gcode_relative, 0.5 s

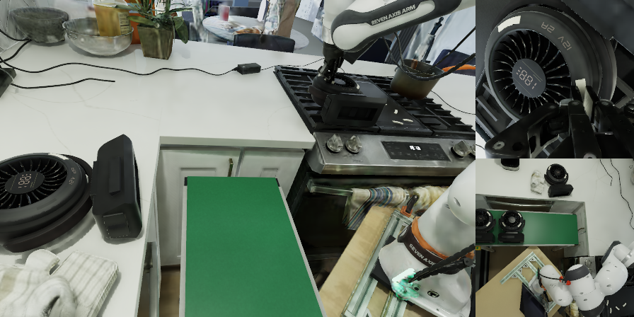R 486 -285 167, -4 -46 -89, 7 88 -46, 11. Camera 180 637 486, 44 -64 -63, -74 -66 15

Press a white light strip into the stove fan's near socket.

G91 G1 X0.1 Y0.4 Z0.0 A0.0 B0.0 C0.0 S0.0
